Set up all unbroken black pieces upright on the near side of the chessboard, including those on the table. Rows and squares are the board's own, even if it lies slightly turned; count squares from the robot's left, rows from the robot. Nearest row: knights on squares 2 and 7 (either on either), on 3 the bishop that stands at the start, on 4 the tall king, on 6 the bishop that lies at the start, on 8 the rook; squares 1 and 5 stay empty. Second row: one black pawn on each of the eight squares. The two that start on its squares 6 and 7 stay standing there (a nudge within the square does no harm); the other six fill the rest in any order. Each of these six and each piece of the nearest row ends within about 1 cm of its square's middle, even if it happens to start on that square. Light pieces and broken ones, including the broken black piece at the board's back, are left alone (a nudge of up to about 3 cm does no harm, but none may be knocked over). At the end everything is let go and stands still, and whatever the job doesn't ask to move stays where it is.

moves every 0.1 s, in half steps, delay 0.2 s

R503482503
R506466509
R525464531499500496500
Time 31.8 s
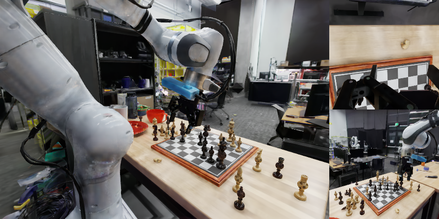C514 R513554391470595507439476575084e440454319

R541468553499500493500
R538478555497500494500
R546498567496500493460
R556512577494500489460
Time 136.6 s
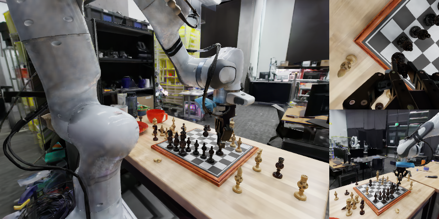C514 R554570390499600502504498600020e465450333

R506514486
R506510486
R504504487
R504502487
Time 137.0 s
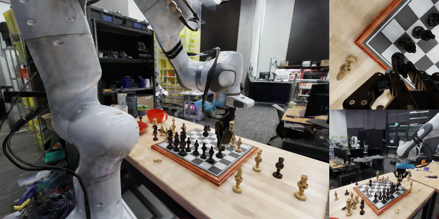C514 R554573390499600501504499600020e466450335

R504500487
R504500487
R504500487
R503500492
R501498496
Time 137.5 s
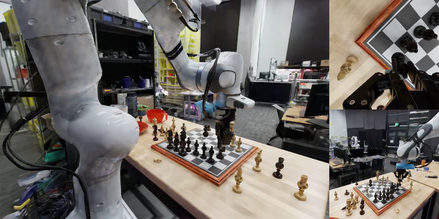C514 R555573389499600500504500600020e466450335

hold
hold
hold
hold
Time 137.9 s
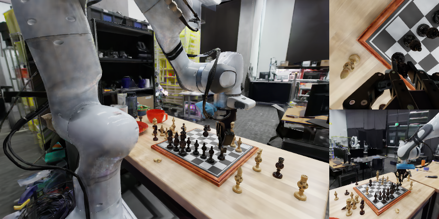C514 R555573388500600499505501600020e466450335

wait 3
R500508500
R501518501
R501532501
R501546501
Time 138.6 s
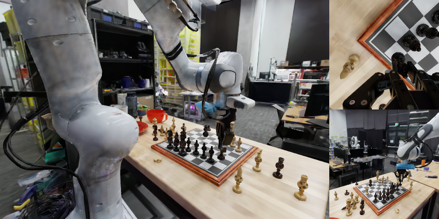C514 R555574388500600499505501600020e466450335

R503546500
R504540501
R506526503
R506516503
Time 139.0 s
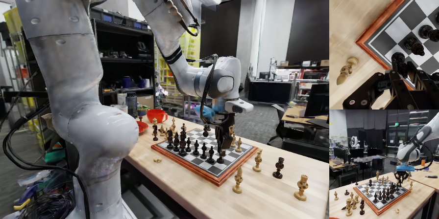C514 R555578388501600499505501600020e467450337

R504510504
R504508504
R504508504
R504510504
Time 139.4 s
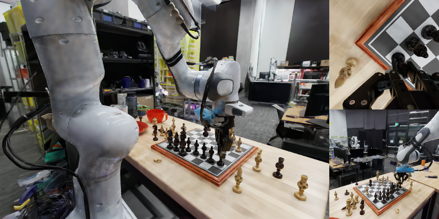C514 R555580388501600498505502600020e469450338

R504512504503500503514
R503510503501498501514
R503490503501498501514
R503466503500496500507
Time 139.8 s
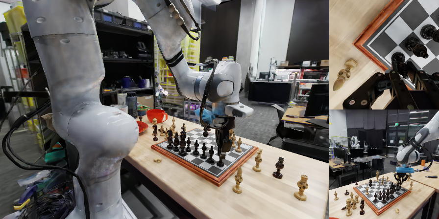C514 R555581388500600499506501600024e469450339

R501434504
R499404501
R493378499
R492360494
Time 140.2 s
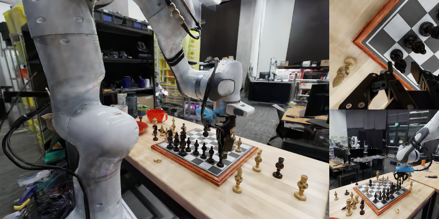C514 R556578389501600500506500600034e468450338

R496354484497498500540
R502356476496500501540
R519370453494502500540
R534386438493502501537
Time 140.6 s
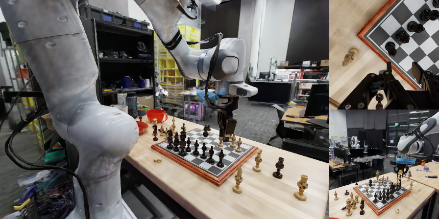C514 R557561390501600502504498600042e462450331

R539420434493500501528
R534448441493498501519
R524470451491498503509
R517482461491496503500
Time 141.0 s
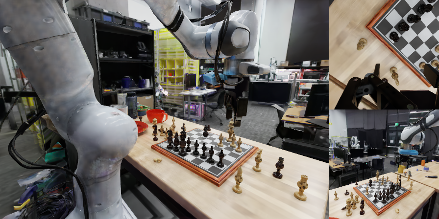C514 R562545384501600503506497600079e458450326

R514486466491496503500
R514488469491496503500
R514488469491496503500
R514486469491496503500
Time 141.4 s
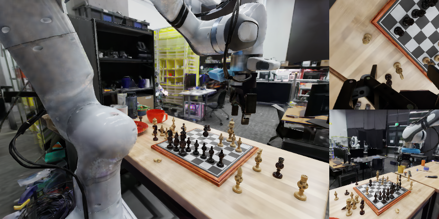C514 R565543380502600503506496600083e458450325

R514486469491496503500
R510488473491498503500
R506490477491498503500
R502492482491496503500
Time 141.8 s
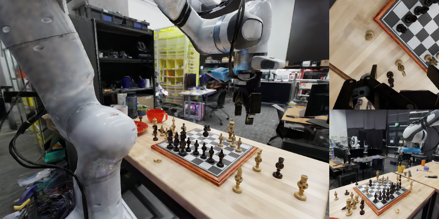C514 R567542378502600503506496600083e459450326

R500492483490496504500
R500492483491496503500
R501492487494498503500
R501494493
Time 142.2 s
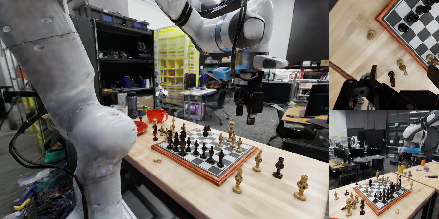C514 R567542377501600502506498600083e459450326

R501498496
hold
hold
hold
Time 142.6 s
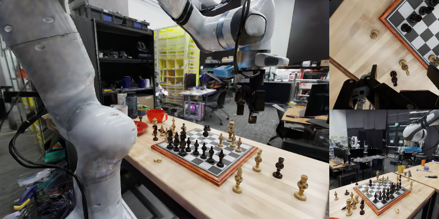C514 R567541375500600500505500600083e460450326

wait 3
R504484501
R508468503
R534482503500496500500
R559504506500492500500
R558520507499492501500
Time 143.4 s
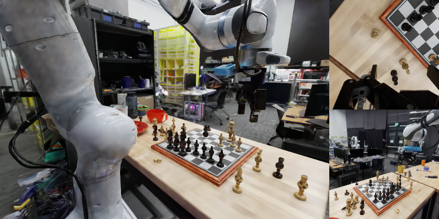C514 R568539375501600500505500600083e460450327

R569542513500490503460
R578552522501488501460
R588560526503486500460
R572548524504490499464
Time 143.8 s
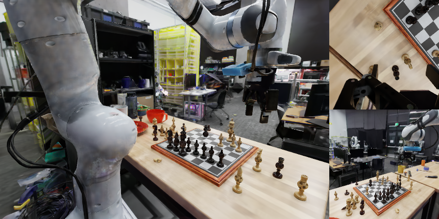C514 R575541373500600498500502600075e465450332

R575550525504490499474
R578552525504490496484
R585556523504488496493
R571546520503490497500
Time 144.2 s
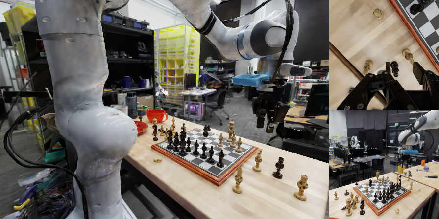C514 R585549374499600498494502600037e474451342

R572552519503490497500
R576556517503490497500
R579558515504490496500
R569552510504492496500
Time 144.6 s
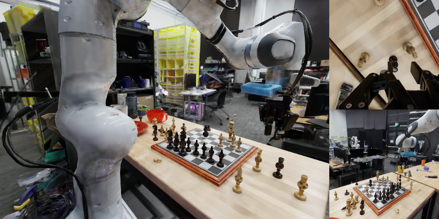C514 R593556376498600498487502599034e483454350

R555552510504494496500
R541548513504494496500
R531544514504496496500
R525538514504498496500
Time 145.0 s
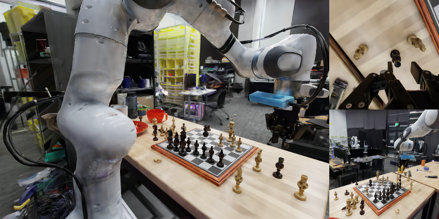C514 R601563376498600498482502598034e490458357

R523530514506498494500
R520526514506498494500
R518522513507500496500
R517522514507500496500
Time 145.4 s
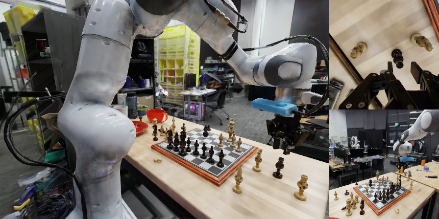C514 R603569376498600497479503598034e493460360

R518522513507500496500
R518520513506500494500
R515514513506502494500
R513508513506502494500
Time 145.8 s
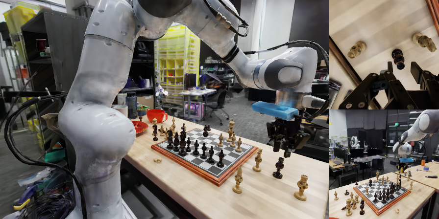C514 R603572376498600497478502598034e494461361

R511504514507502496500
R511502514507502496500
R511502514507502496500
R510504510504502496500
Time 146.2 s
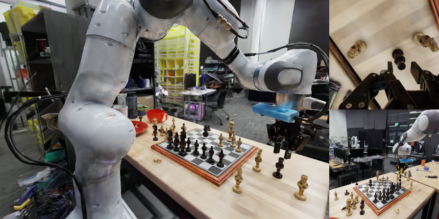C514 R604573376498600497478502597034e495462362

R506504506
R503504503
hold
hold
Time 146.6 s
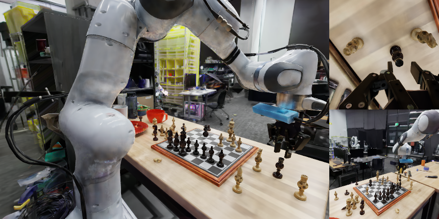C514 R605573378500600499478501598034e496462362

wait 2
R499518499
R497536497
R497538497
R494536497
R496522499
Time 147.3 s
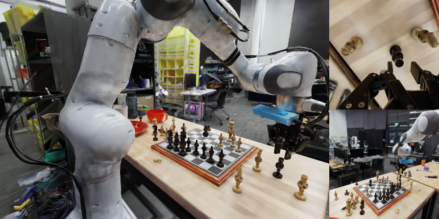C514 R606575378500600500479501598034e496463362

R496510499
R496502499
R496500499
R494500500503500500491
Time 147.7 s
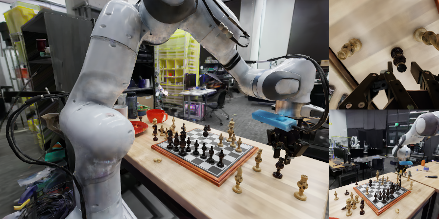C514 R606579378500600499479501598034e498464363

R494500500503500500491
R494500500500500500469
R494500500500500500476
R496476501500500500479
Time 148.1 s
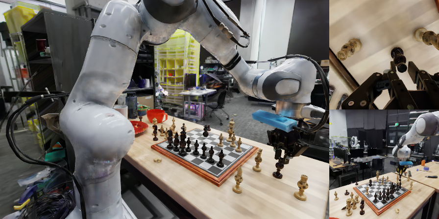C514 R606579378500600499479501598023e498464363

R496454501500500500484
R477424503500494500484
R456400501499490501484
R426404500497484503490
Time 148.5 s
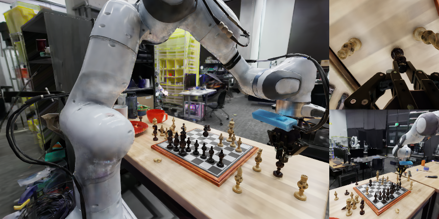C514 R606577378501600500479500598016e496463362

R404418499499480504490
R390438496497478506490
R381456494497478506490
R378466494496476504490
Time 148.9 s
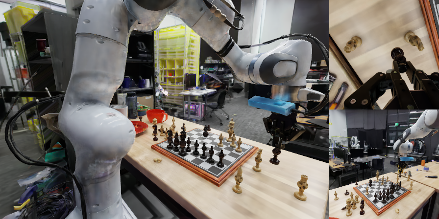C514 R600565380502600501470500596016e489457356

R378472494496476504490
R378474496497476503490
R381474496497478503490
R384474496497478503490
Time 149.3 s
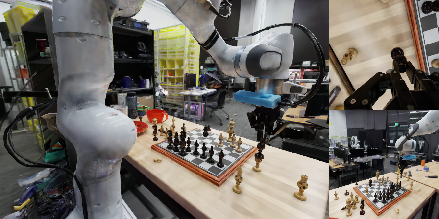C514 R585561380501600501459500591016e478452346

R384474494499478501490
R384474494497478503490
R385474492496480501490
R390478491496480501490
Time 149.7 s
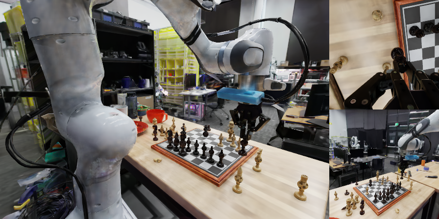C514 R571558382501600501447500585016e467450336

R400484489496482501490
R412490488496486501490
R431494487496490501490
R452506486496494501490
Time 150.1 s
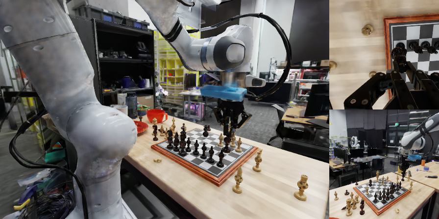C514 R556556383501600501438499578016e458450326

R470514484496496501490
R482520484
R492520486
R499520490496498499490
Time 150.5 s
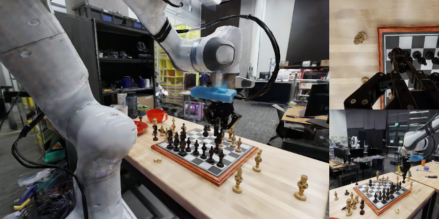C514 R549557383500600502434499575016e453451321

R501518490
R503518492
R506518492496498499490
R507514490
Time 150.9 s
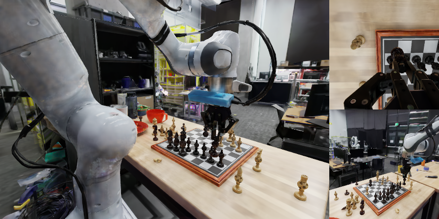C514 R547560382500600501434499575016e453451321

R509508492
R511506492
R513504493
R514502492
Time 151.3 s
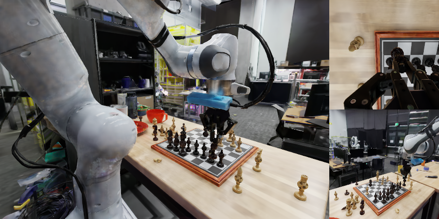C514 R546562382500600501433499574016e453451321

R514502492
R513502493
R510502496
R508500500
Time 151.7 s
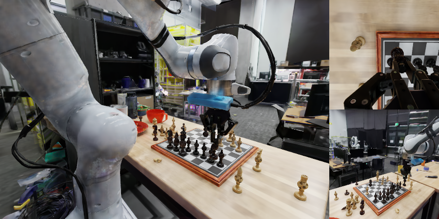C514 R546562381500600501433500574016e453451321

R507498501
R504496501
hold
hold
